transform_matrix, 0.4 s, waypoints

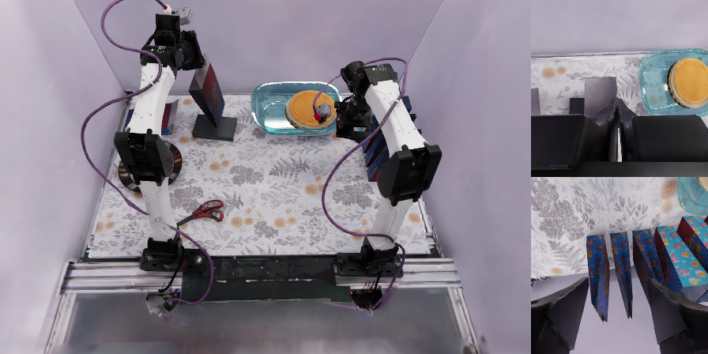R 367 -261 214, 14 -1 -99, 99 -3 14, 70. L 555 234 311, 83 -24 -51, -10 -95 28, 2. Camera -220 27 942, 49 0 -87, 2 -100 1
right matrix: 0.033 0.990 0.137 0.367 0.999 -0.032 -0.012 -0.261 -0.008 0.137 -0.991 0.214; gripper: 0.070
left matrix: 0.554 -0.099 0.827 0.555 0.182 -0.954 -0.237 0.234 0.812 0.282 -0.511 0.311; gripper: 0.002

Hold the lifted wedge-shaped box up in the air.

right matrix: 0.047 0.988 0.148 0.384 0.940 -0.094 0.328 -0.239 0.338 0.123 -0.933 0.225
left matrix: 0.330 -0.373 0.867 0.561 0.078 -0.905 -0.419 0.193 0.941 0.206 -0.270 0.351; gripper: 0.000
